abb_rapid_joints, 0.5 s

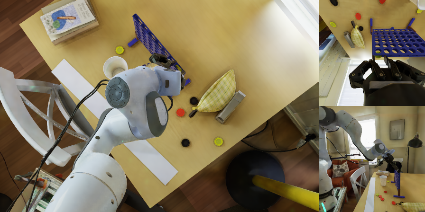R joints 4 4 -5 -132 -49 164 66, 634 -2 261, 53 -21 -82, 37 93 0, 39. Camera 400 -70 1266, 10 6 -99, 49 -87 0
MoveAbsJ [3.8,4.5,-4.9,-131.8,-48.7,164.3,65.9], vmax, fine, tool0;
g_MoveTo 39.0;

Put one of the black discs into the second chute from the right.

MoveAbsJ [3.0,0.8,-3.2,-134.3,-28.3,158.2,47.8], vmax, fine, tool0;
g_MoveTo 65.7;
